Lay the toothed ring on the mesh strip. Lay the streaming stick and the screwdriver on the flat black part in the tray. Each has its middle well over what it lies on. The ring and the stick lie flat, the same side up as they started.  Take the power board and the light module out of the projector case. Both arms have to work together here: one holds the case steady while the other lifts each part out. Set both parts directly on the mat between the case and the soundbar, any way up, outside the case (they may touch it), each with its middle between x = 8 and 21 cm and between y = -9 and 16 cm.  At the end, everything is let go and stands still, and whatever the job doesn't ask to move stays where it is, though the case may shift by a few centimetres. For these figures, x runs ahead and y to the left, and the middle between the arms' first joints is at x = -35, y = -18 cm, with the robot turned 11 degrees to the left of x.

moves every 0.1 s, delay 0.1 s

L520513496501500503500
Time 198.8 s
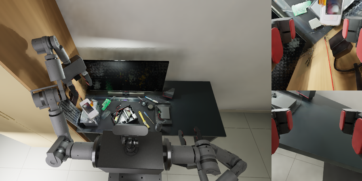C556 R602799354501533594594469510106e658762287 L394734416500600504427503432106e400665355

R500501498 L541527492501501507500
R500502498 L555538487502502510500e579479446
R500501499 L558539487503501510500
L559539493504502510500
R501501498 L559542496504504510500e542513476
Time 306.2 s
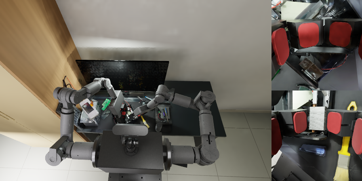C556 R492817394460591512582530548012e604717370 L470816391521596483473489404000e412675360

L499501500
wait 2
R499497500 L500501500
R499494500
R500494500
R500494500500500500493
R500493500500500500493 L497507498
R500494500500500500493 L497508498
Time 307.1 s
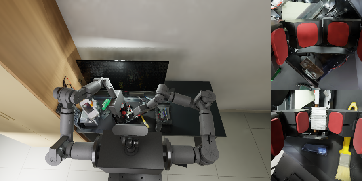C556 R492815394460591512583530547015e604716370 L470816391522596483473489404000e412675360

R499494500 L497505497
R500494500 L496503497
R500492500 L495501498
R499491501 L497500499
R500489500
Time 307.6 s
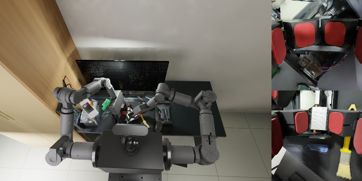C556 R491811394460591512583531547010e603714370 L469816391521596483473488404000e412675360

R500487500 L500501500
R500484500
R501482500 L500501500
R501484500
R501487500 L500501500
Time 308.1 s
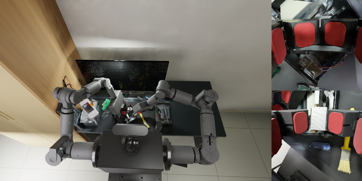C556 R491803395459591512583531547008e603710369 L469816391521596483473488404000e412675360

R501493500
hold
L500501500
hold
hold
L499501499
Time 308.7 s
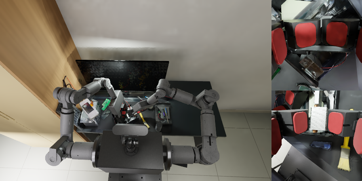C556 R491800395459591512583531547007e603709369 L470816391521596483473489404000e412675360

R502500514500498500497 L500493499
R503500527500496501497 L500485500
R505500535500495501497 L499480502499500500500
R506500538499494501497 L498478505497500501500
R505501538499493501497 L497479507496500501500
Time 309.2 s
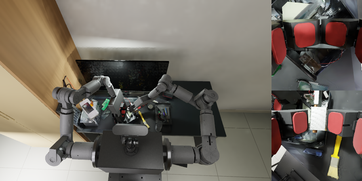C556 R493800410457590509578532553007e600712370 L468809392520596481473487405000e412675360

R504501538499494501497 L496481507494500501500
R502511531499495500497 L497485505495500501500
R501522524499496500497 L498490502497500501500
R499529515 L499495501
R497532507 Le494505504
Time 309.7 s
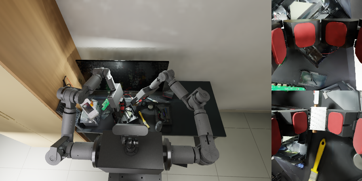C556 R495806424456590504574533559007e590716371 L467802395518595475473480406000e414680364

R499525503 Le493504504
R500517501
R500511501
R500507500
R500503500
